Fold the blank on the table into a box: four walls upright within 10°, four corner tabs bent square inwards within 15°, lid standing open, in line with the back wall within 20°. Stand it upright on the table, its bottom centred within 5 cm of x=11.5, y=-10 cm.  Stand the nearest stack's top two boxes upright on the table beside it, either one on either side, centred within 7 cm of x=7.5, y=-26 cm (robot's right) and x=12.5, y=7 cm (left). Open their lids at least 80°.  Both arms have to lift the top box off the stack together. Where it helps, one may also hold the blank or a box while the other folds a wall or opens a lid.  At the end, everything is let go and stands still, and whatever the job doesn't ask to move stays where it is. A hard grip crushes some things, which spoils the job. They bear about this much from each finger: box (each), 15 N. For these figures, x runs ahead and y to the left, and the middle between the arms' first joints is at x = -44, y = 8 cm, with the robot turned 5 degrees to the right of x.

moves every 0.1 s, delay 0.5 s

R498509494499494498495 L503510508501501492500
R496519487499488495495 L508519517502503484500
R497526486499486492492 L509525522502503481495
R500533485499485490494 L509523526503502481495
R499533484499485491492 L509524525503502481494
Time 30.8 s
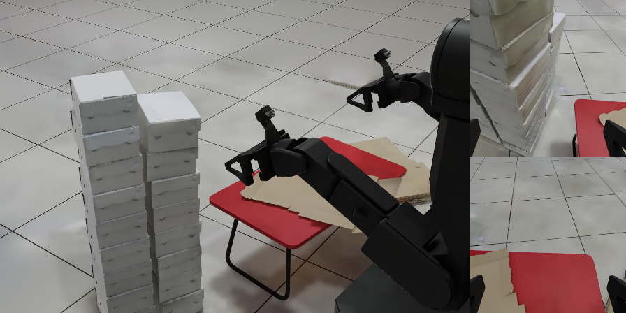C529 R580661614432538563568500573099e674670543 L503658526430534562566499575099e583671441

R500532484498485491493 L509525525503503480500
R500532484498485491492 L508526523503502480495
R500532485499486491493 L507524523503502481500e491500517
R500532485498486492492 L509525524503503480495e490499515
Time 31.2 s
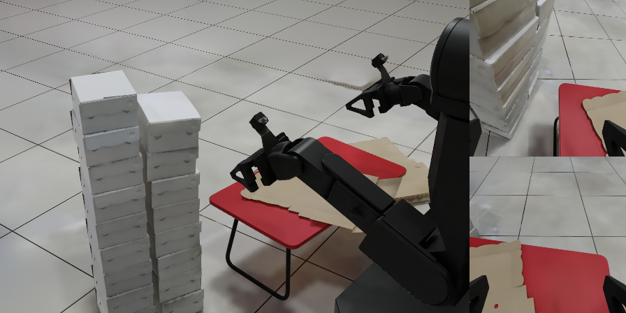C529 R577665609425540552556498583091e677669547 L506665531440547565567484573096e582671445

R500531484498485492493 L509526524501504482500
R500530486499485491492 L509526525502503482495
R499529487499485492493 L512526526502503480500
R497526489499485493492 L512526525502503479495e489497517
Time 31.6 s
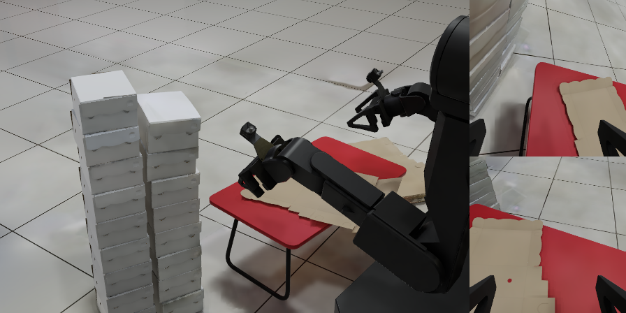C529 R575674603420548536538495592079e683667553 L510674540457558569562463569089e581672453

R498527489499486492493 L509525524503502480500e484496515
R499528489500486492492 L508526522501503482495
R498527487499485493493 L509528521500504481500
R500526490499487492492 L509525521501504482495
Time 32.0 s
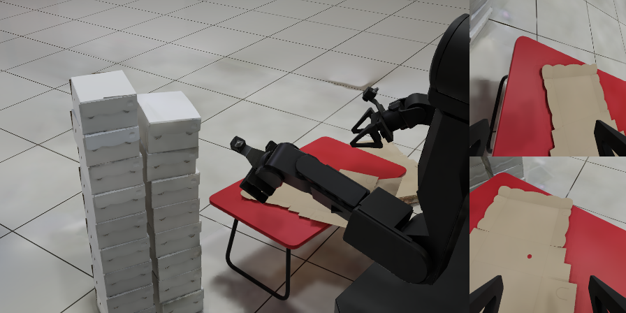C529 R574685595419556517518496598067e685664558 L513684548476564573553446565083e577671458

R501523494500489493493 L508521519502502484500
R501519495500491495495 L509517517502502486500e488495511
R503513499501495496500 L508511512501502492500e489496505
R503511501501496496494 L505509509499502496500
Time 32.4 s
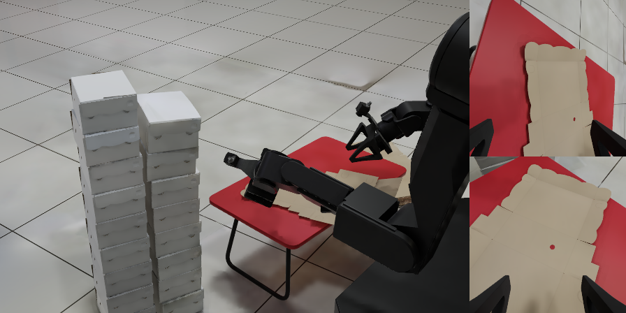C529 R572694588421562500497497600056e684662565 L517693556496564577538430561077e573670464

R503510499501495496495 L501508506499501495500
R502511500501495496500 L500508506500501494500
R503510501501495497500 L501506506501501495500
R503510501501496497500 L502507505500501495500e488496501
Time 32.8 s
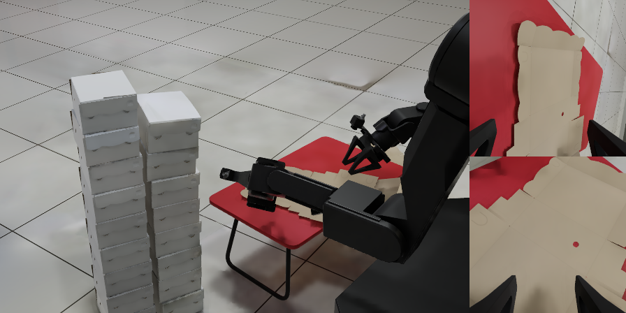C529 R570700584425565488483499599047e680661570 L519699562510561579524422557073e569668469

R504510502501496496500 L502507505500501495500e488496501
R504510501501496496500 L499508504499503497500
R503508503502497497500 L498505503500501497500
R504506504502498497500 L499503501
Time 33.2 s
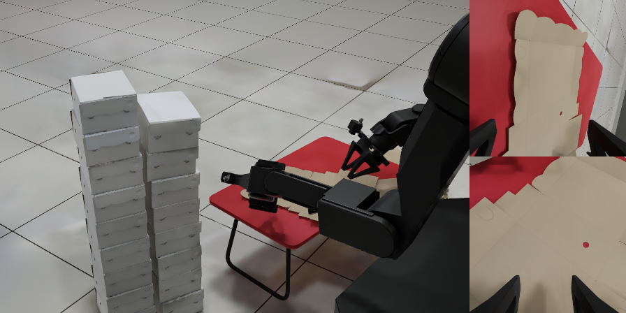C529 R570703582428567483477500597041e678660572 L521703565516560578520420557073e566667471

R504504504502499498500
R504503504
R504503504
R505503504
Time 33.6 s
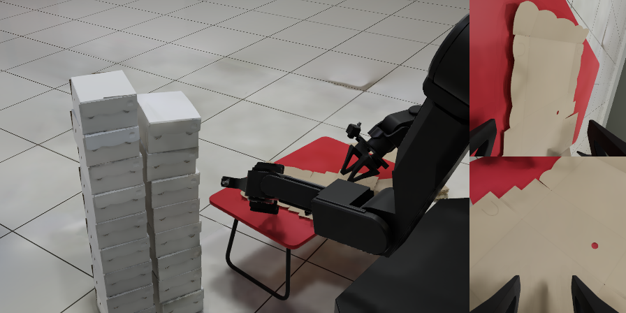C529 R569705580430568480473501596041e677660574 L521705567521558579515418556073e564666472

R504502503
R502502502
hold
hold
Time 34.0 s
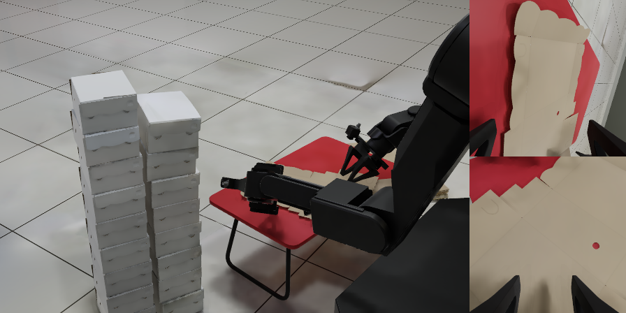C529 R569705580430568479472501596041e677660574 L521705567521558579514418556073e563666472

hold
hold
R501511500500499500500 L498505503500501500500
R503520500 L498509505
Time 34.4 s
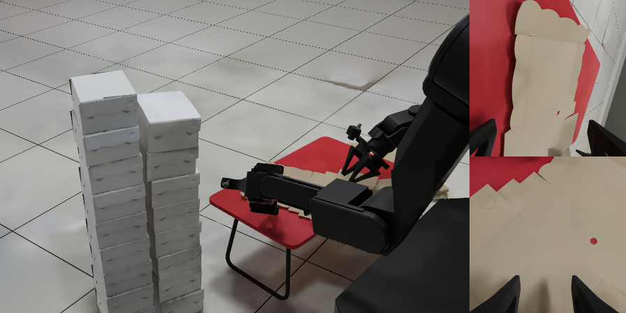C529 R570706581431570480472500596041e677659575 L522705567521558579514418556073e563666472

R505524500 L498512505499501500500
R504521499 L500511503
R502513498 L501508501
R500510498 L501507500
R498508497 L501506500e491497497
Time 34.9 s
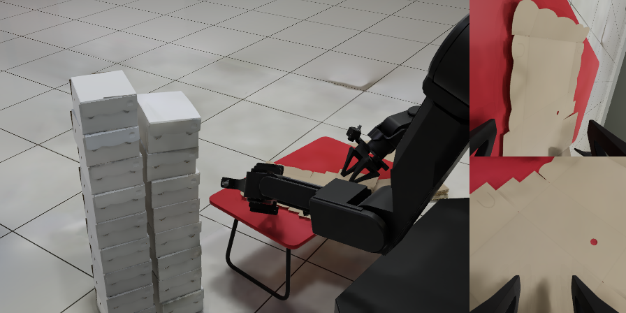C529 R570708581431569480471499596041e677659575 L521706568522557579515418555073e562666473

R498509497499499500500 L501507500e491497497
R498508497 L500508497497502502500
R498505498 L500506499
R499505498 L501506501
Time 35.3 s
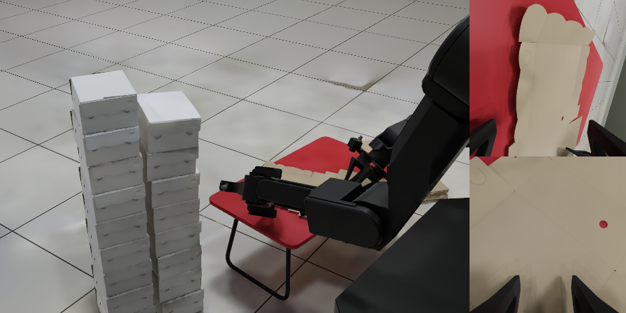C529 R572715582432570480471499596041e676659575 L521709569523557579515418555073e560665474

R500506497 L501508500
R500507497 L501508499
R500506497 L502506499
R501506496 L503506498
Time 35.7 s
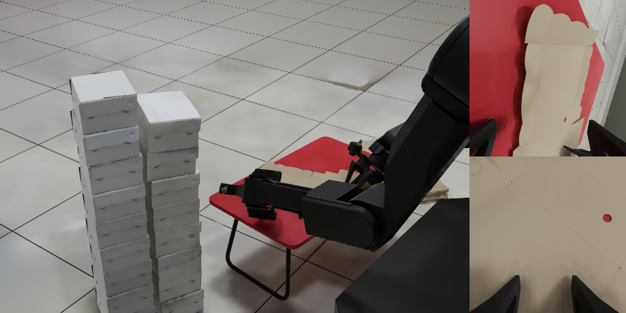C529 R573718582432570479470499595041e675659576 L521711569523557579514418555073e558664473

R502506496 L503506498
R502506496 L503506498
R502506495 L503506498
R502506496 L503505498
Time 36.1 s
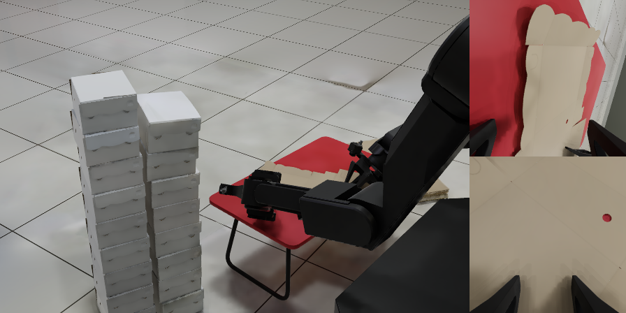C529 R572718583431569479470499595041e675659576 L520711570523557579515418555073e557664474

R501505496 L503505498
R501505496 L503505498
R502506496 L503505498
R502506496 L503505498
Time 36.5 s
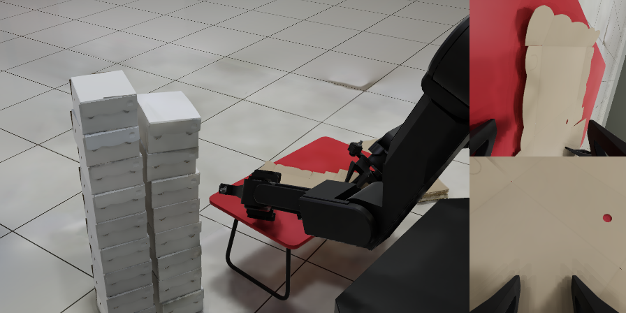C529 R572718583431569479470499595041e675659576 L520712570523557579516418555073e557663474

R501505496 L503505498
R502505496 L502504499
R502505496 L502504499
R501505496 L502504499
R501505496 L503504499
R501505496 L503504499
R502505496 L502504499
R501505496 L502503499
R501505496 L502504499
R501505496 L502503499
R502505496 L502503499
R502505496 L502503499
R501505496 L501503500
R501505496 L501503500
R501505496 L502504499
R502505496 L503504498
R502505496 L502501499
R501505496 L502496499
R501505496 L503495508
R501505496 L505495516
R501505496 L508495520
R501505496 L513498522
R502505496 L517495522496503501500
R502505496 L519493522490505503500
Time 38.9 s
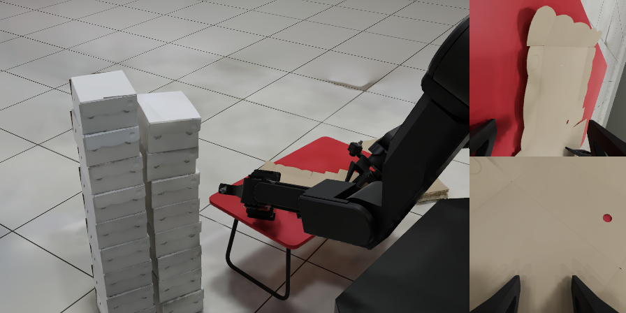C529 R572718583431569479470499595041e675659576 L520712570523558578515419556072e557663474

R501505496 L519490522488507506500e493491519
R501505496 L517486522488507508500e491489520
R501505496 L514489519486508509500
R502505496 L511488519487507509500
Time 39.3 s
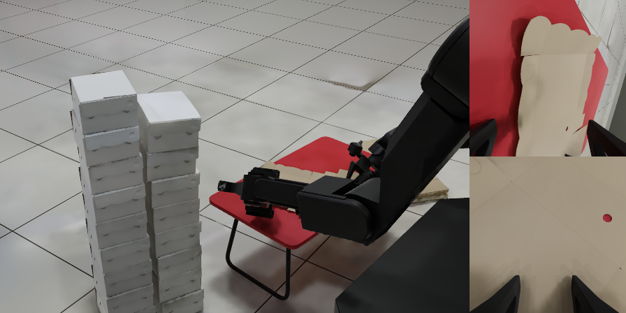C529 R572718583431569479470499595041e675659576 L519712573521561577517421559072e556662477

R501505496 L512488522488507509500
R501505496 L516492521487508507500
R501505496 L513499512492505503495
R502505496 L507503506499502501495
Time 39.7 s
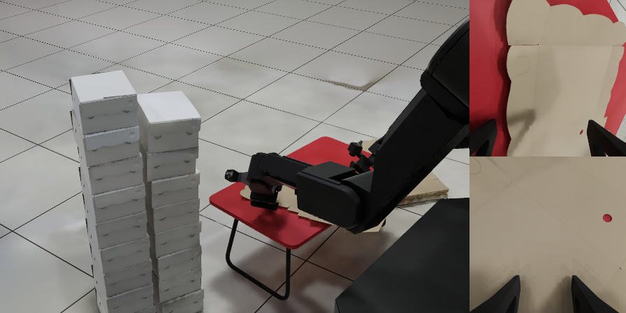C529 R572718583431569479470499595041e675659576 L523713575520578559526438574072e552659483

R502505496 L503507499501501499492
R501505496 L502507497501501499492e495499496
R501505497 L502506497501500499492e494499496
R501505496 L496504494499501501492
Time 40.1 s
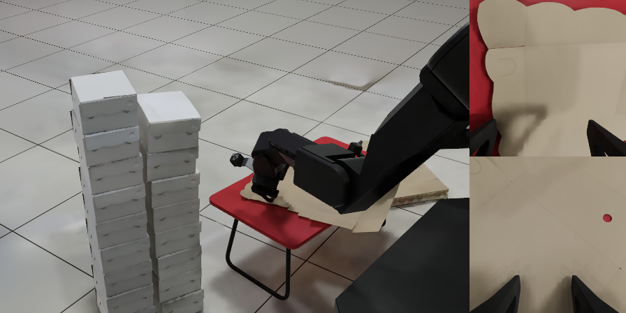C529 R572718583431569479470499595041e675659576 L524712579514591540538458582071e549654491

R502506496 L496502494500500500492
R502506496 L498501496501500500492
R502505496 L498500496501500500492
R502505496 L499501495501500499492
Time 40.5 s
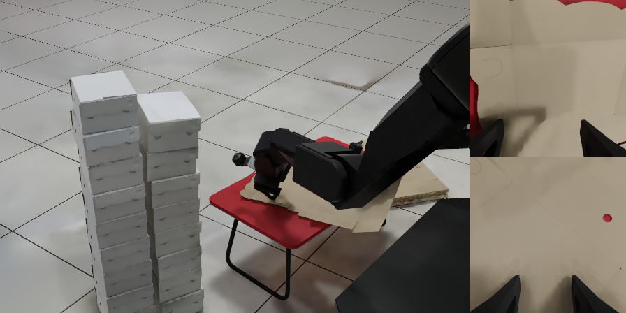C529 R572718583431569479470499595041e675659576 L525713580515590541539457581059e548652493

R501505496 L500501495501500499492
R501505496 L500500498501500500492
R501505496 L501498501502501500492
R501505496 L502497502502501500492
